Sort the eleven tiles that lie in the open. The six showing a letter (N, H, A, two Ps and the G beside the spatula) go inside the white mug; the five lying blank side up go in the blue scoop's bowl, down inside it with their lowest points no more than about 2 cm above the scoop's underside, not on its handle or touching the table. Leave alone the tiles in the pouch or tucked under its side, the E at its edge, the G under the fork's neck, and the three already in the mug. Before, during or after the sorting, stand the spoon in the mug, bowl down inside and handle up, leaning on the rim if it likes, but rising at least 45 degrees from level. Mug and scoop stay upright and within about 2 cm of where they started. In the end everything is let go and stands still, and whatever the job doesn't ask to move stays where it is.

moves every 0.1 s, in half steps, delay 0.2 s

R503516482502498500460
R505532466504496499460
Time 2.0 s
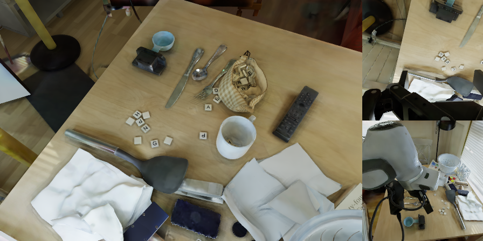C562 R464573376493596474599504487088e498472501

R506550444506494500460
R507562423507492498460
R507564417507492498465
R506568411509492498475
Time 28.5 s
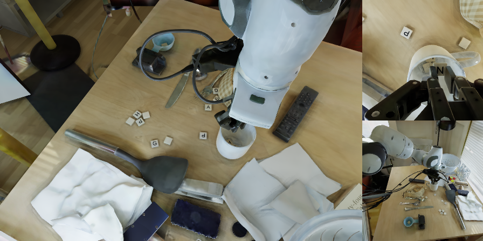C562 R533629313499600502590500544017e513515419

R502514476495508497490
R502516476494508499490
R500510477494508499490
R500510477494508499490
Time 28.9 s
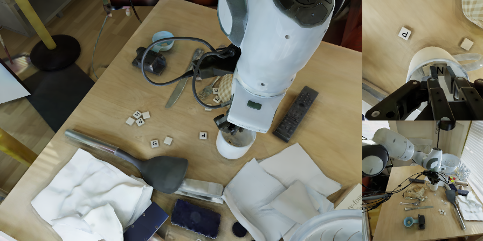C562 R533633313499600502590500543017e513517418

R500510477494508499490
R500512477494508499490
R500510477496508499490
R500506477496508499490
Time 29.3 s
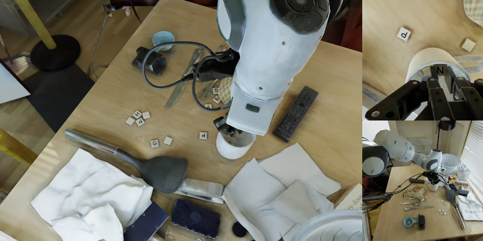C562 R534635313499600502590500543017e513518418

R500502477494508499490
R500498477494508499490
R499498479496508499490
R499498481496508499490
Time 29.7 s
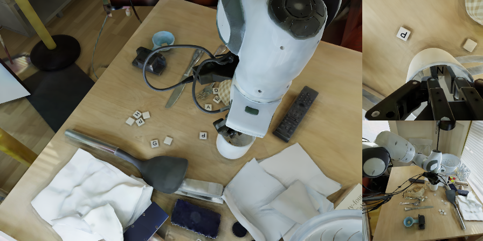C562 R534636313499600502590500543017e513519417

R499498481496508499490
R500498484496506499490
R500498485
R501498490
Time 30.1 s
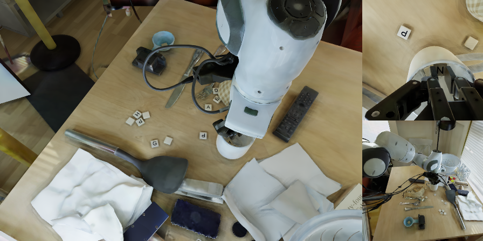C562 R533636312499600501591500541017e513519417

R501500496
hold
hold
hold
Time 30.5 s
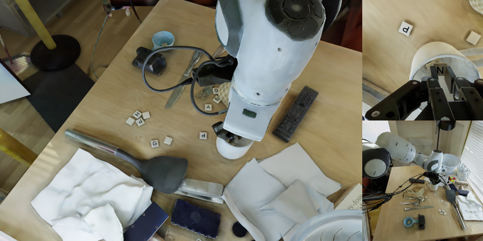C562 R533636310500600500592500540017e513520416

hold
hold
hold
R500498502500500500514
R500498502500500500508
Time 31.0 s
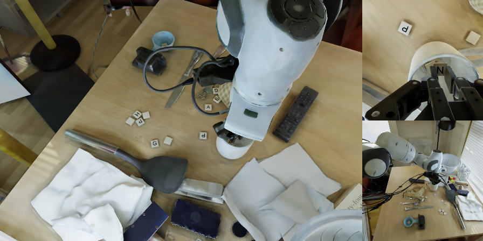C562 R534636310499600500592501540017e513520417

R500498502500500500508
hold
hold
hold
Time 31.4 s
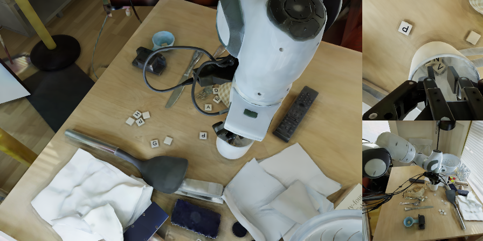C562 R534636310499600500592501540024e513520417

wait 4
R500476502500488498500
R500452502500476498500
R499420504500460498500
R498396508502450499500
R489396534504442501500
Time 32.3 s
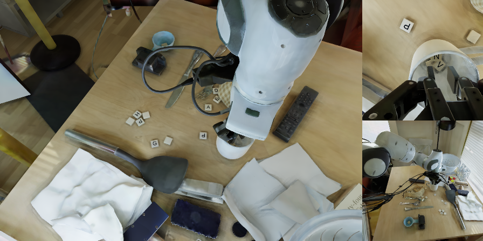C562 R534634309500600499590501544024e513519417

R477404558506440501500
R462448583505438503500
R453488602505440503500
R461508589505452503500
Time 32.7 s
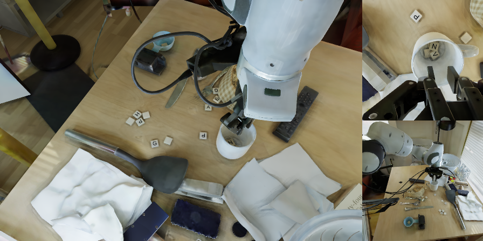C562 R534620310501600498577501564024e511511421

R463522588503452503500
R465528588501450502500
R471520571500456502500
R469524575498454501500
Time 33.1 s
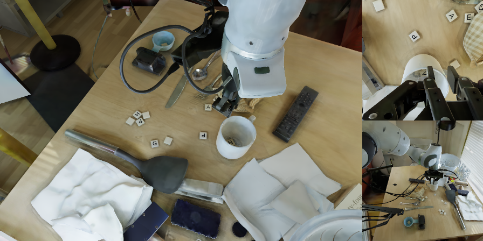C562 R528622321500600501561499580024e507503426

R466526576498450501500
R473520565498456501500
R474532560498454501500
R478546554498450501500
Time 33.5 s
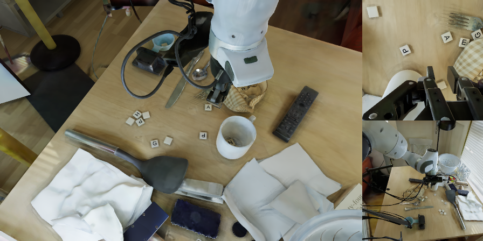C562 R524628331500600501544499590024e505499429

R483538541498456501500
R489548528498456500500
R494548515498458500500
R499546504498462500500
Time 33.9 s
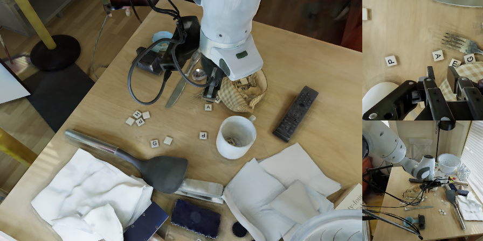C562 R520635338500600501527499596024e502498430

R500548498498470500500
R502544492498476500500
R502538490498480500500
R503526488498484500500
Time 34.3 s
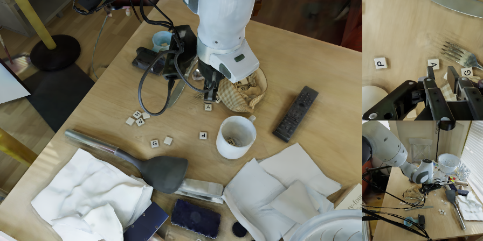C562 R520641341499600501514499599024e501500428

R503520486498486500500
R502518484498488500500
R503520482498490500500
R501518482498490500500
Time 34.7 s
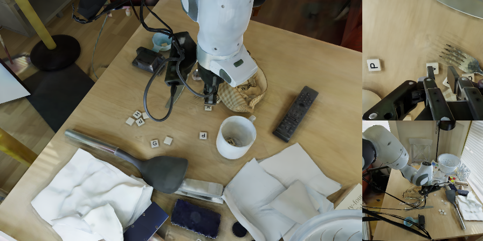C562 R520645342499600501510499599024e501502426

R501520480498490500500
R501520480498490500500
R501516480496490499500
R499512479496490499500
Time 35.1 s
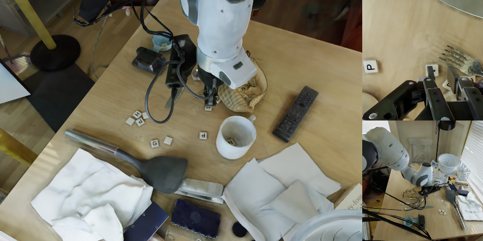C562 R520648342500600502510498600024e501503426

R499508479498490500500
R499504481498492500500
R499504481498492500500
R501504482498492500500
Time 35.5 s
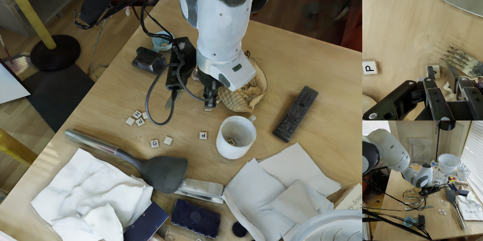C562 R520649342500600501510499600024e501504425

R502504486498492500500
R502504490
R503502495
hold
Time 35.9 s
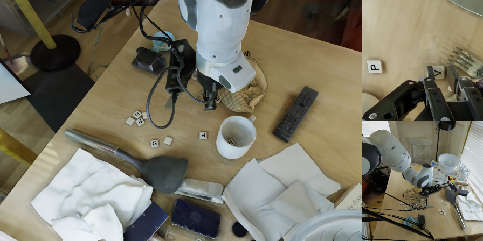C562 R520649340500600500507500600024e500505424

hold
hold
hold
R497498503
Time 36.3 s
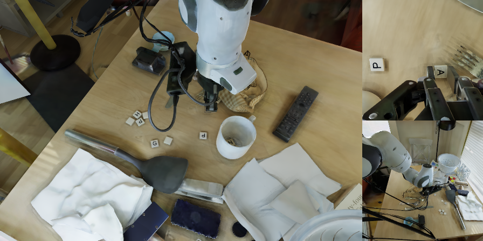C562 R520650339500600500505500600024e500506424

R497498503
R497498503
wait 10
R499502504
R500504502
R500506502
R498508500
R498506500
R499506498
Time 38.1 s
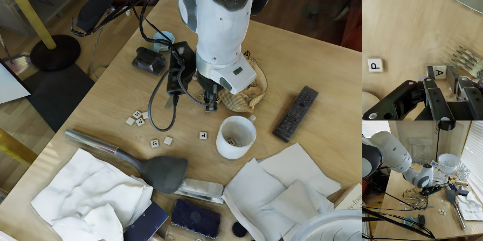C562 R520650340500600500505500600024e500506424

R499506498
R499506498
R499506498
R499506496
R501504496
R501504496
R503504497
R503504497
R503502495
R503500495
R501500494
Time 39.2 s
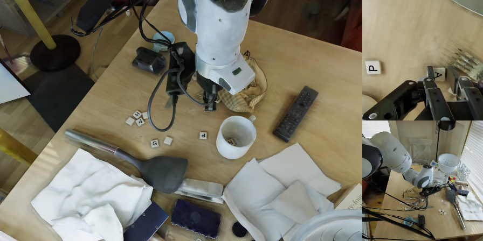C562 R520651340500600501505499600024e500506423

R501500494
R501500496
hold
hold
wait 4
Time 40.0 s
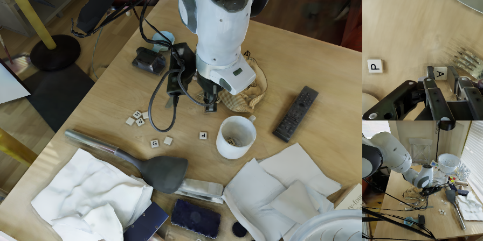C562 R520651340500600500505500600024e500506423

R500500500500500500476
R500500500500500500476
R500500500500500500479
R500500500500500500484
R500500500500500500484
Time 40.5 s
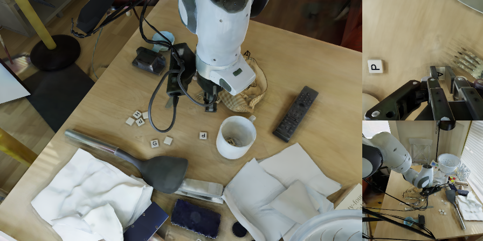C562 R520651340500600500505500600017e500506423

R500500500500500500484
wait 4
R500476500
R500454500
R500418502500514500490
R500386508502526500490
R506364510504540499490
R512354509505548497490
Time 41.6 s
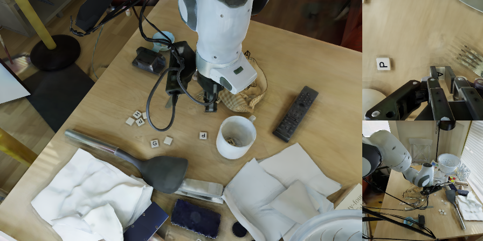C562 R519646337500600498508502600017e500504425

R527368490505552497490
R537386470505554497490
R544420449507552496490
R545448435507550496490
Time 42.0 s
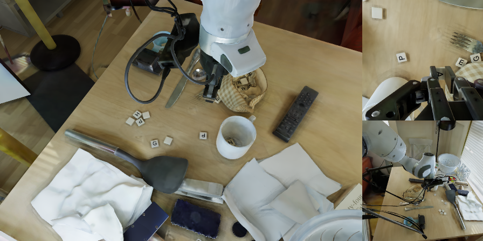C562 R520628333498600497530503595017e501497431

R541472438507542496490
R541488430505540495490
R542494424505542495490
R541496430506538493490
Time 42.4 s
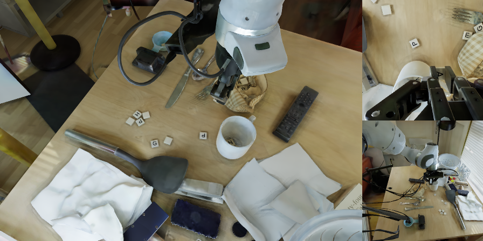C562 R525618324498600497551504586017e505498430

R539522436506540493490
R535548443506540493490
R529554458507534496490
R521562474507526496490
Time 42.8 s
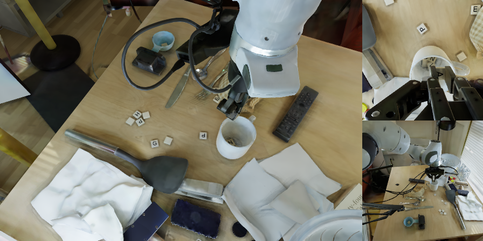C562 R530618314498600497566504575017e508506424

R518558488507520496490
R513550497506514493490
R510532501506510493490
R508526502504508493490
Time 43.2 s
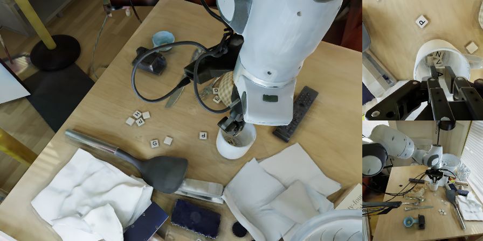C562 R532627310497600498575503566017e510514419

R508522502501506494490
R510522502501504494490
R510522502501504494490
R510516502501502494490
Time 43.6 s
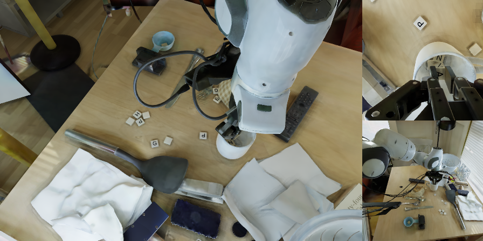C562 R532631310497600500576503565017e511517417

R510516502501502494490
R510516502501502494490
R510518502501502494490
R508516502501502494490
